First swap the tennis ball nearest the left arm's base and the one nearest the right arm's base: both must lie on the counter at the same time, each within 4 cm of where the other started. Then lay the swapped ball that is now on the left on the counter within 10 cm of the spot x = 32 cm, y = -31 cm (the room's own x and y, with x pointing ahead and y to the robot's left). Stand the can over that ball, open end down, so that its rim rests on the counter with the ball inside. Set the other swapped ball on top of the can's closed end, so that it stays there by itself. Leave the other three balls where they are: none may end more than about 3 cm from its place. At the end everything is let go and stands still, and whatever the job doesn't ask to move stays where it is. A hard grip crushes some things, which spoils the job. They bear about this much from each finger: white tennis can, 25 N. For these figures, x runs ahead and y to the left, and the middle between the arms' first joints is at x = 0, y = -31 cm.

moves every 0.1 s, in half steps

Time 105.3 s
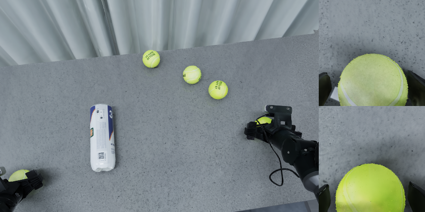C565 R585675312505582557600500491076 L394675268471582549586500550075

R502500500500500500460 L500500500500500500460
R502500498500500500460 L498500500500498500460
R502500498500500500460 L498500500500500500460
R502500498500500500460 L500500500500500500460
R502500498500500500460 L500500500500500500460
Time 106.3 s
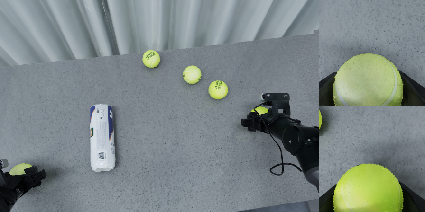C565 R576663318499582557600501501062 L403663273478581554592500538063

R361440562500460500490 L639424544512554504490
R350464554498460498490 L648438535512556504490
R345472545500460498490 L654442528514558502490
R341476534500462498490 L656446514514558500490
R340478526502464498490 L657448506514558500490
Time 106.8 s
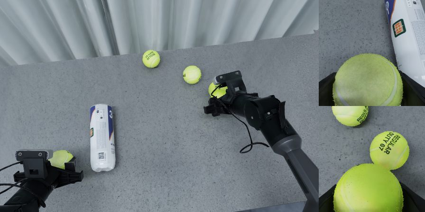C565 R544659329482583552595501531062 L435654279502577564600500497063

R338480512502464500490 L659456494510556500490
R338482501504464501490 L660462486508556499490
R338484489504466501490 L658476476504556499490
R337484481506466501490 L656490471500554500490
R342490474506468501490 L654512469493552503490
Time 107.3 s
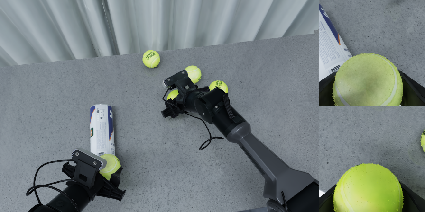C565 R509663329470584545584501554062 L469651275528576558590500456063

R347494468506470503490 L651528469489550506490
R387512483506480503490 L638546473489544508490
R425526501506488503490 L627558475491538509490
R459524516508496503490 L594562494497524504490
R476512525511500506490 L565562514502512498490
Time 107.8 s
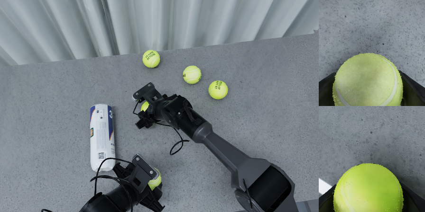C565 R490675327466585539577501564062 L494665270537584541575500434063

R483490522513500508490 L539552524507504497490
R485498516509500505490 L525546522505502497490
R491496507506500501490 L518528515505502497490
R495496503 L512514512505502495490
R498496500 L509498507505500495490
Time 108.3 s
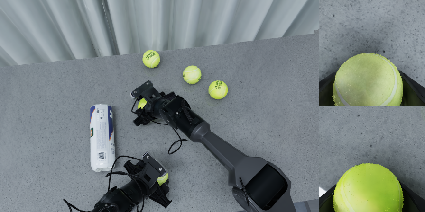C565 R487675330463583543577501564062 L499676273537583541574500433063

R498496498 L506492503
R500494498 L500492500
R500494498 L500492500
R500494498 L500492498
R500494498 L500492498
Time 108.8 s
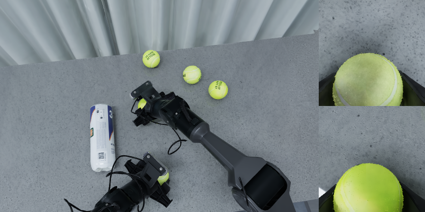C565 R487675330464583543577500564062 L499676274538583542574500433063

R500496498 L500492500
R500496498 L500492498
R500496498 L500494498
L500494500
L500494500
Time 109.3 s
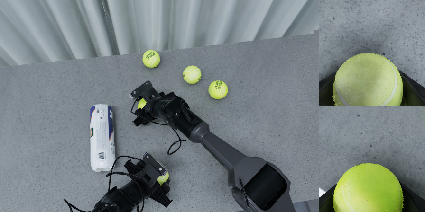C565 R487675330464583543577500564062 L499675274538582542574500433063

L500494500
L500496500
hold
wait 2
R500498500500500500538 L500498500500500500538
R500498498500500500538 L500498500500500500538
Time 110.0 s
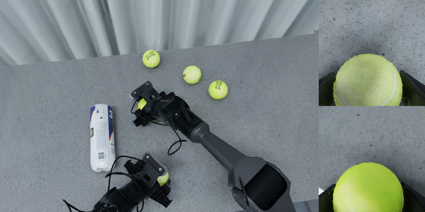C565 R488676329464583543577500564078 L499675274538582542574500433079

R502496500500500502531 L500498500500500500530
R500486502502500502511 L500498500500500500510
R505452495 L493470493502502500500
R514424486 L486442486
R535390467 L462410484502496502500
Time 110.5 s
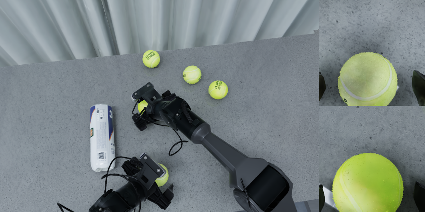C565 R490674327466584542577500564099 L498669272539581543574500433099

R551362455503502505500 L443390487502492502500
R584384438503506505500 L410414522500474502500
R613422424502510502500 L384446557498460502500
R609462399500506502500 L392474599495456503500
R591482381500500502500 L408484623496456501500
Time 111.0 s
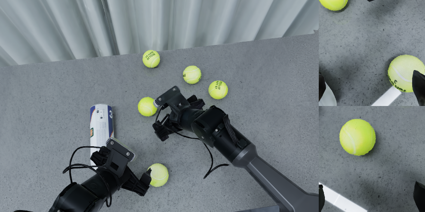C565 R508655311466583544579499561099 L479653282529581551586501450099

R555492367502488502500 L445494645496466501500
R526498356501480504500 L470506655496474501500
R486512356500468502500 L507516653496484501500
R459524360500460502500 L532520647496492499500
R439528385498460502500 L550522619498500500500
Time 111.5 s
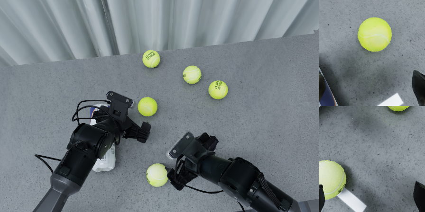C565 R511655280457582537565500576099 L479655313521582553592501462099

R431528406498464500500 L556520594500504500500
R441520438500474500500 L547512560
R454518457500480500500 L541502537
R471516479498490500500 L524492518
R483514495 L509484505
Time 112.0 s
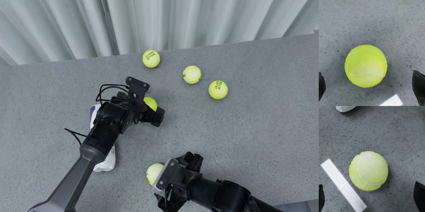C565 R503657268451582530552500585099 L488661324523583551592500460099

R488514502 L500480500
R489514504 L498478500
R489514504 L498478500
R489514504 L498478500
R490514502 L498480498
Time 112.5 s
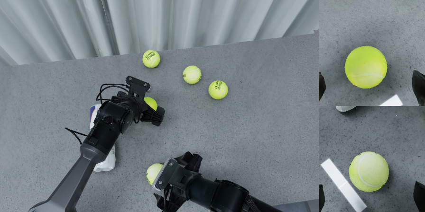C565 R503658268451582530552500585099 L488660324522583552592500460099

R493510503 L498484498
R496504501 L500486498
L500490500
L500494500
hold
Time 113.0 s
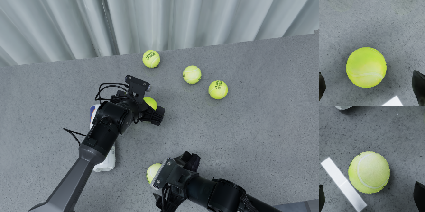C565 R502659268452583529552500585099 L488659324523582553592500460099

hold
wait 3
R489524506 L502526512
R477550515 L504552525
R473566516 L505570533
R475574516 L505586535
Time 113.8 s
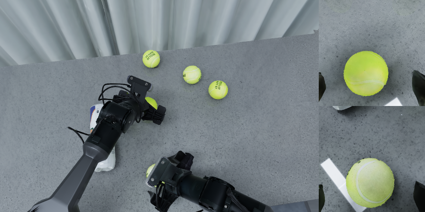C565 R498666270451582529552500586099 L489664327523582553592500460099

R482562513 L504578529
R486552510 L502566527
R493538507 L501548520
R497528506 L499538518
R501516504 L496526512
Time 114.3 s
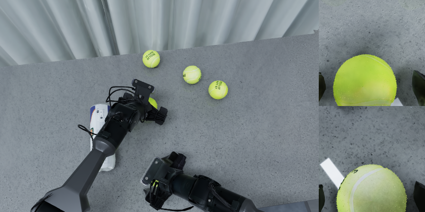C565 R495675272451582529551501586099 L490674331522582553592501460099

R504508501 L495518507
R506504501 L495512505
R508502499 L493512505
R508502499 L493512505
R508502499 L495510503
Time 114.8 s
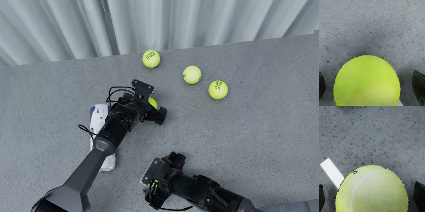C565 R495676272451582529551501586099 L489675331522582553592501460099

R506500501 L498508502
R504498501 L500504500
R502496500
hold
R502496500
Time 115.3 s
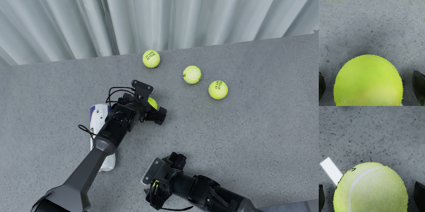C565 R495676272452583528552501586099 L489676331522582553592501460099

R502496500
hold
hold
hold
hold
hold
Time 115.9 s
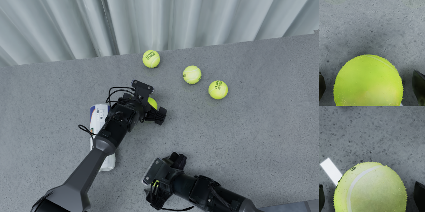C565 R495676272451583529552501586099 L489676331522582553592501460099

R500500500502500500460 L500500500500502500460
R500500500502500500460 L500500500500502500460
R498500500500500500460 L500500500500500500460
R498500500500500500460 L500500500500500500460
R498500500500498500460 L500500500500500500460
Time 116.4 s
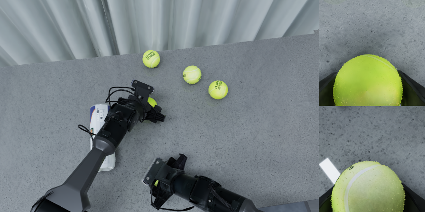C565 R496676272452582529552500585062 L489676331523582553592501460063

R496500499500500500460 L500500500500500500460
R496500499500500500460 L500500500500500500460
R504468503 L496466497
R513434510500504500490 L495432495
R548422542500518500490 L465392480502496498490
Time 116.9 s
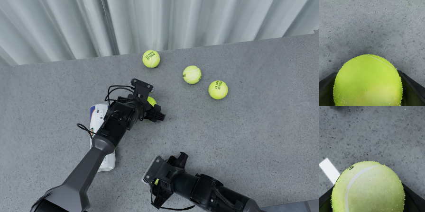C565 R497671274452582531553500585062 L489672331522583551592500460063

R583424576500532500490 L436362466507490497490
R613448594498544498490 L409360448509486497490
R625468596496548497490 L388378436509482497490
R634480589496550499490 L379410421506480499490
R639486584496550499490 L374430412504478499490
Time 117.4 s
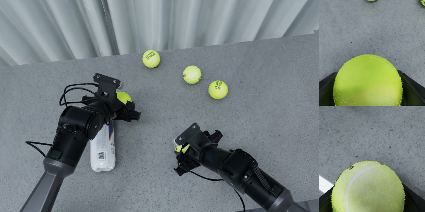C565 R520661293465582544578500563062 L468646320518578560596501471063

R645490571498550500490 L373454408502474500490
R651496560496552499490 L371468407502472500490
R657500546496552499490 L368492409500468500490
R661504535496552499490 L364510410498466500490
R665508521496554499490 L363528414496462501490
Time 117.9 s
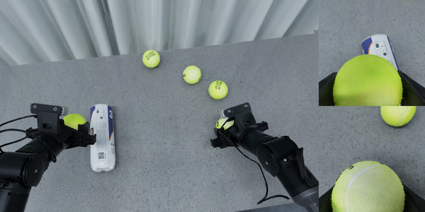C565 R553659306484582555596499528062 L440639298504577564600501493063

R664508511496554499490 L367540419494460501490
R662516501496554501490 L370550421492458499490
R657522492498552502490 L370558423492456499490
R611548503498536502490 L377568418490454497490
R566568518500522502490 L384574415488452496490
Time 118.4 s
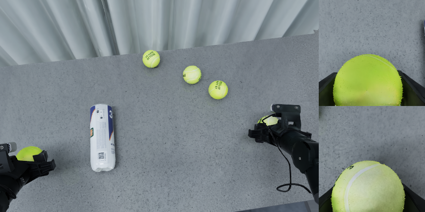C565 R583663307504582557600499493062 L412647278483578560597501526063

R528572529500508502490 L394586413487452494490
R514574530 L402596414489454494490
R506558525 L428604455491468495490
R503546519 L452608495493484495490
R502530510 L470596524495494495490
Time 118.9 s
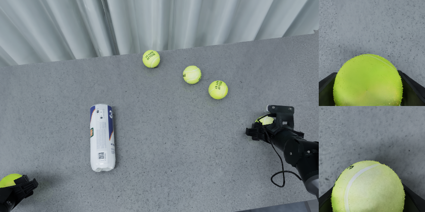C565 R585674311505582557600500491062 L397663265470580552587500549063

R501520506 L477590531495498495490
R502512502 L484572526493498495490
R500512502 L487562520492500497490
R500512502 L494546513492500497490
R502512502 L497536510492502497490
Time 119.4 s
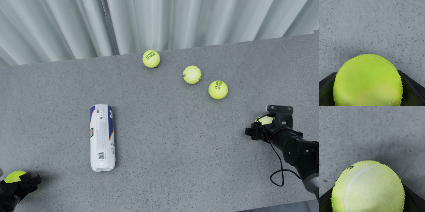C565 R585675312505582557600500491062 L394672268470580552586500550063

R500510500 L499530506493502495490
R500504500 L499530506493502495490
L499530504491500495490
L499530504491500495490
L500522502492500497490
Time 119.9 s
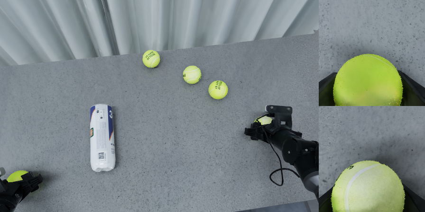C565 R585675312505582556600500491062 L394674268471582550587500550063

L499512504
L500504502
hold
hold
hold
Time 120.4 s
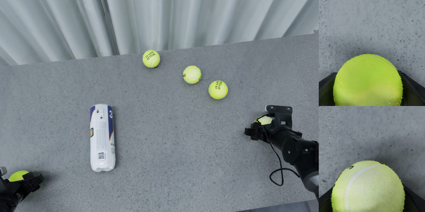C565 R585675312505582556600500491062 L394676268472582549587500550063

R500500500500500500538 L500498502500500500538
R500500500500500500538 L500496502500500500538
R500500498500500500531 L500496502500500500531
R500498498500500500511 L500498500500500500511
R500472488 L502502498
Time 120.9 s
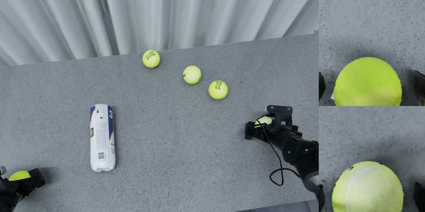C565 R585675312505582556600500491099 L394675269471582550587500550099

R497444477 L502504498
R495420465 L502504498
R496410459 L500504498
R498428463 L500504498
R499448469 L500504498
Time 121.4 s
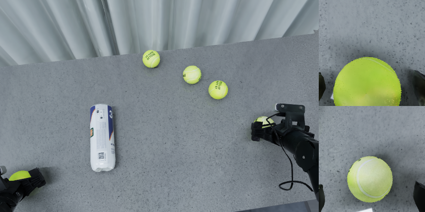C565 R585661307504582557600501491099 L394675269471582550587500550099

R499472480 L500504498
R502486488
R503494492
R503496494
R503494496
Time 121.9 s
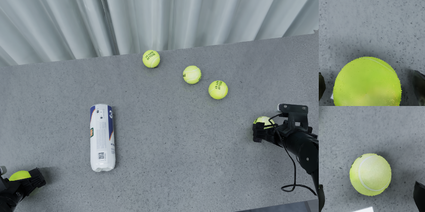C565 R584659305504582557600501491099 L394675269471582549587500550099

R503494496
R503496496
hold
hold
hold
hold
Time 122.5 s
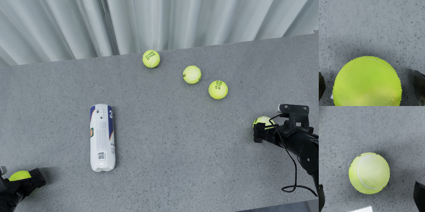C565 R585659305504582556600501491099 L394675269471582549587500550099

L500500498500500500460
L500500498500500500460
L500498500500500500460
L500498500500500500460
L500498500500500500460
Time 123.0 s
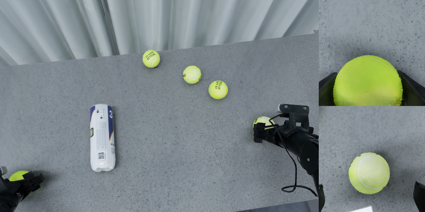C565 R585659305504582556600501491099 L394675269471582549587500550063

L500498500500500500460
L498498500500500500460
L504466501
L508432501500504500490
L547406523504518501490
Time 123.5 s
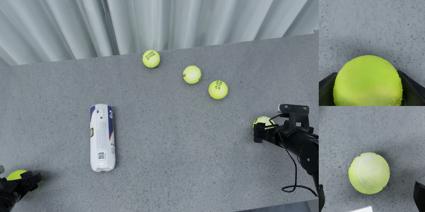C565 R585659305505582556600501491099 L395670269473583549588500548062

L582394543508534503490
L619408555510546503490
L635422557512552504490
L644434551512554504490
L649440543514554502490
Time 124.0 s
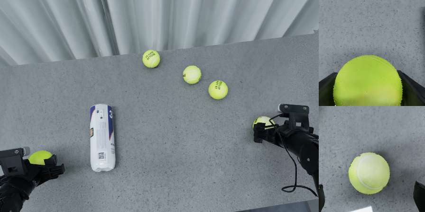C565 R585659305505582556600501491099 L420655281490579561599500515062

L655446534514554500490
L658448528512552500490
L660456523510552500490
L661468519506552499490
L662488515500550500490
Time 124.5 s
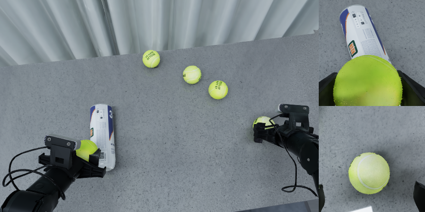C565 R585659305505582556600501491099 L453648286515575564597500476062

L662500515496546501490
L658520514491542503490
L654536514489540504490
L642554512489534504490
L632562510491530505490
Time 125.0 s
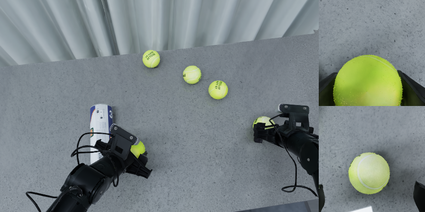C565 R585659305505582556600501491099 L484659288528583549586500449062

L597560517498518500490
L565556526505510497490
L538542528507504495490
L527534522507502495490
L518520513507502495490
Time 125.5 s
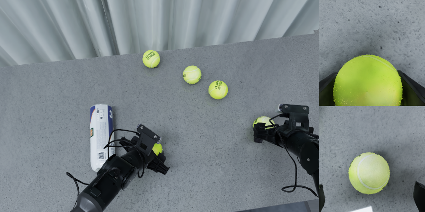C565 R585659305505582556600501491099 L494675293530584545583500444062

L517508509507502495490
L514492504507502495490
L510492500505502495490
L509492495
L507492495
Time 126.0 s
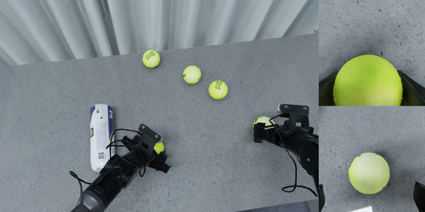C565 R585659305505582556600501491099 L495676295531583547583501444062

L505492493
L505490493
L505492493
L505492495
L505492495
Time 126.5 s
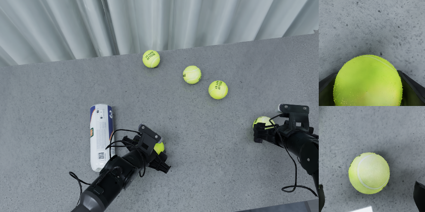C565 R585659305505582556600501491099 L496676295532582547583500444062

L503492494
L501494496
L500494498
L498494502
L498494502
L498494502
